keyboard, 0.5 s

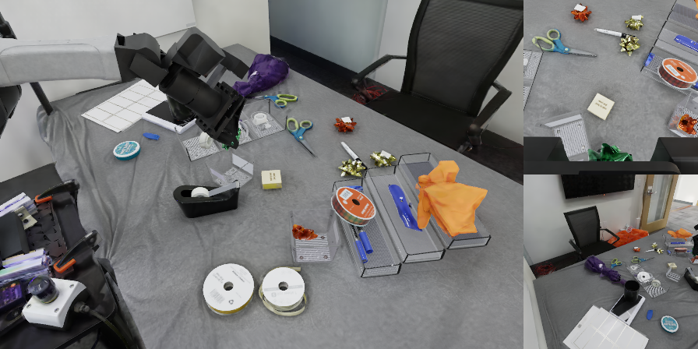R -94 430 589, 58 76 31, 52 -5 -85, 28. Camera 624, -4 67 74, 100 6 0

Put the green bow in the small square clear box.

> a31 f20 w29 k1 q9 j4 x3
